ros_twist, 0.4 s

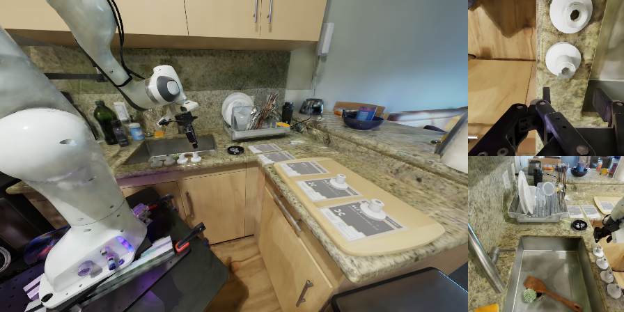R 404 156 260, 19 -12 -97, 56 83 0, 51. Camera 41 -440 534, 66 60 -46, 66 -75 -2

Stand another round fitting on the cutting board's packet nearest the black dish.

twist: {linear: {x: 0.000, y: -0.001, z: -0.002}, angular: {x: 0.00, y: 0.00, z: 0.00}}
gripper: {position: 0.052}
